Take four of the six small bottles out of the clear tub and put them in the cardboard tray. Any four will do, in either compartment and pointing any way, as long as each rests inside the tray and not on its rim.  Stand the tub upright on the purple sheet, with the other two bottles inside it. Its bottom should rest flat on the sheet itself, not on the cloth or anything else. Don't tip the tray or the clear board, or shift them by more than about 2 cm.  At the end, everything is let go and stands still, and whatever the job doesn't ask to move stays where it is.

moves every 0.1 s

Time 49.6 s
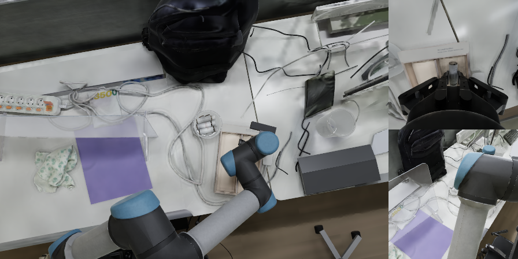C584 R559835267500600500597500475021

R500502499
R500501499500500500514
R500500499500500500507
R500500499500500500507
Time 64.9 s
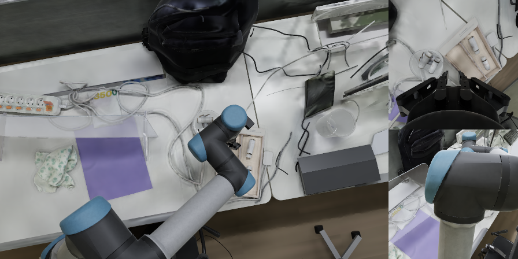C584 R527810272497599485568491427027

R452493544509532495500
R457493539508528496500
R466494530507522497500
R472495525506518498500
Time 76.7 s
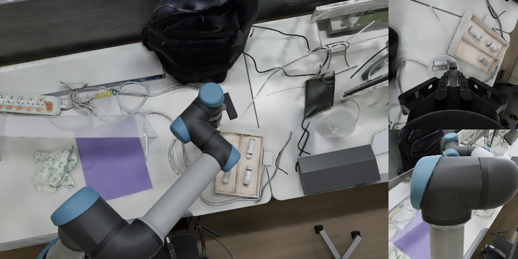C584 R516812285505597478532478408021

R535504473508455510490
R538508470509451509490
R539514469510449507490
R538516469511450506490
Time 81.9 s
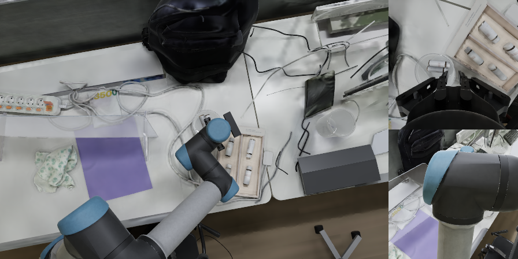C584 R519825278499600503544503410028

R501513499
R501508499
R500504498
R500504498
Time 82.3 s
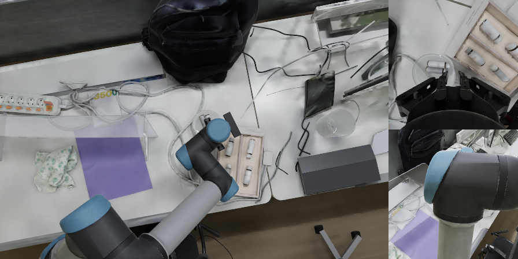C584 R519826278499600503544503410028

R501503499500501501472
R501502499500501501472
R501501499500500501472
R501501499500500500487
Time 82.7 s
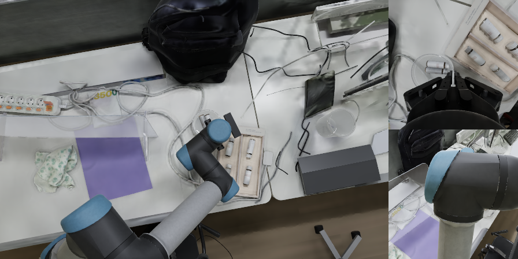C584 R519827278498600503544503410005

R501501499500500500495
R500501500500501500495
R500496499500500500495
R500491499
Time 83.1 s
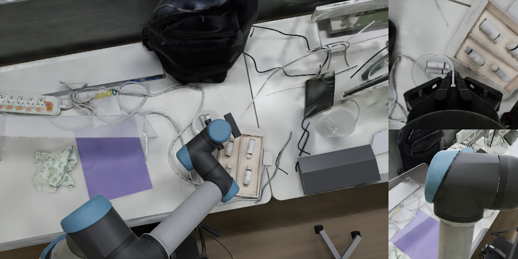C584 R519827278499600503543504410005

R500476499
R499464500
R495455493
R490456487
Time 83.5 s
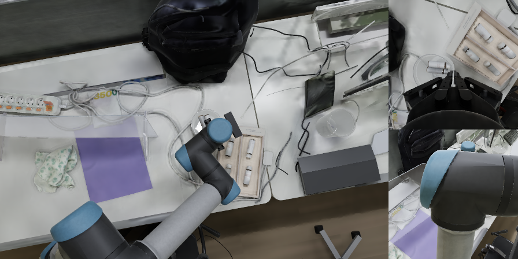C584 R518817277498600503543503410004

R479467472
R471479462
R462489450
R459491446
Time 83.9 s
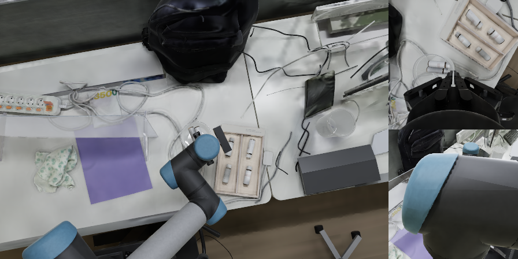C584 R506809261498600503543503410004

R455493444
R454494445
R448495451
R444496455
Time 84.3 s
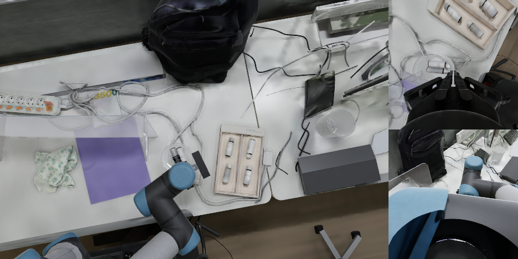C584 R490808243498600503543503410004

R438497465
R435499471
R431500483
R429501489
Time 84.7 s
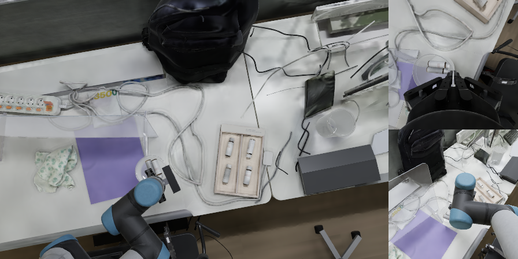C584 R463808231498600503543503410004

R428502497
R427504501
R430504504
R433504504
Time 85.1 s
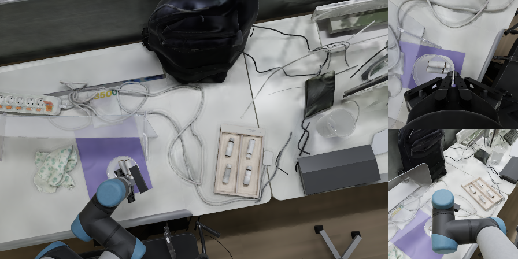C584 R439810231498600503543503410004

R446509503
R455515502
R474524501
R486530501
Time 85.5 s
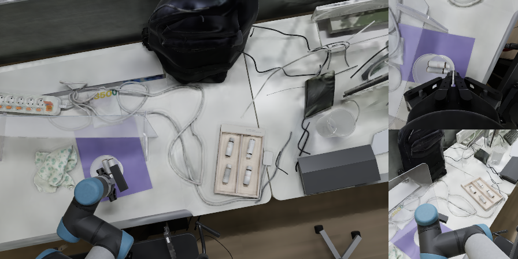C584 R422816232499600503543503410004

R497530501
R498525500
R499516500
R499512500
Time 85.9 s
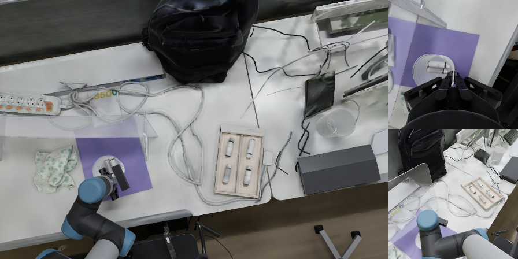C584 R422825232499600503543503410004

R499505500
R499502500
hold
hold
hold
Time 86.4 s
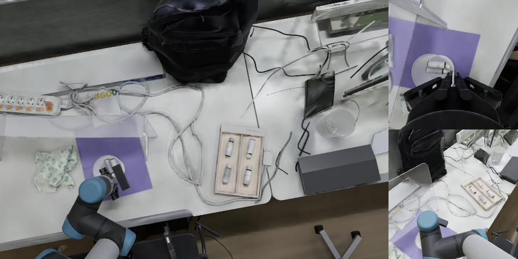C584 R422826232499600503543503410005

R499500499500500500521
R499499499500500500521
R499499500500500500521
R500499500500500500511
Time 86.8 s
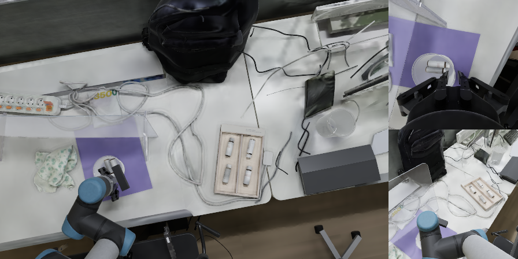C584 R421826232499600503543503410025

R500493501
R500487501
R501471500
R502460499
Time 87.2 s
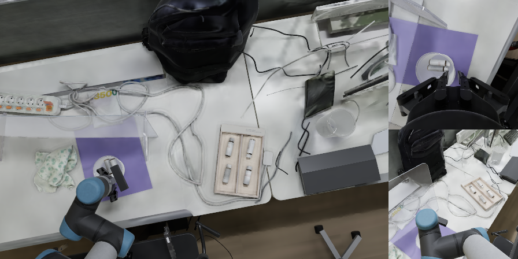C584 R421820232498600503543503410025

R507450491500500499523
R511450482499500499523
R513458478498500499538
R512466480498500499526
